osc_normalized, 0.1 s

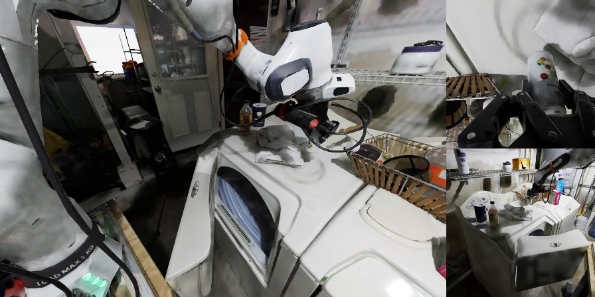R 679 -311 138, 42 -18 -89, 43 90 2, 41. Camera 117 -384 389, 62 58 -52, 67 -74 -4

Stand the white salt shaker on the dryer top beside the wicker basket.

[0.092, 0.016, -0.014, -0.006, 0.004, 0.008, 0.98]
